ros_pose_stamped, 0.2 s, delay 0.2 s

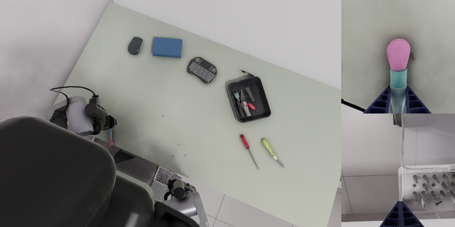R 44 -250 -33, 0 0 -100, 0 100 0, 2. L 144 153 17, 1 -1 -100, 57 -82 1, 18. Camera 185 -142 885, 15 7 -99, 39 -92 0
right_pose: {position: {x: 0.0439, y: -0.2500, z: -0.0330}, orientation: {x: 0.000, y: 1.000, z: -0.001, w: 0.002}}
right_gripper: {position: 0.0018}
left_pose: {position: {x: 0.1441, y: 0.1533, z: 0.0169}, orientation: {x: 0.954, y: 0.301, z: 0.005, w: 0.005}}
left_gripper: {position: 0.0183}

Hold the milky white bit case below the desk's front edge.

right_pose: {position: {x: 0.0436, y: -0.2409, z: -0.0416}, orientation: {x: -0.001, y: 1.000, z: -0.001, w: 0.000}}
right_gripper: {position: 0.0000}
left_pose: {position: {x: 0.1443, y: 0.1531, z: 0.0171}, orientation: {x: 0.954, y: 0.300, z: 0.005, w: 0.005}}
left_gripper: {position: 0.0000}
